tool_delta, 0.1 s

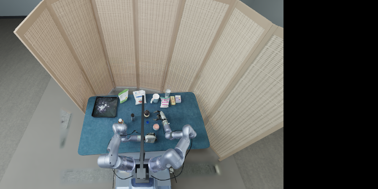R 122 1267 575, -96 24 15, 15 0 99, 66, tips -24 86 120, -44 144 132, -35 75 73, -49 70 65, -64 71 56. L 99 1337 386, 19 81 56, 89 9 -44, 61, tips 12 87 124, 30 142 143, 37 66 97, 46 70 74, 63 69 66. Camera 1397, -1 83 56, 100 1 0

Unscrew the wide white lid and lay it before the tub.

R501502501500500500498 L501517505500515513455t500500500i500500500
